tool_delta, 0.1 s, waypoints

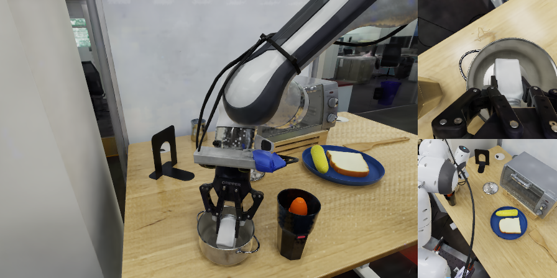R 29 375 350, -11 91 -41, -96 1 28, 36. Camera 417, -1 42 91, 100 3 0

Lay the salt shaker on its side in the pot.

R499505502499500499464
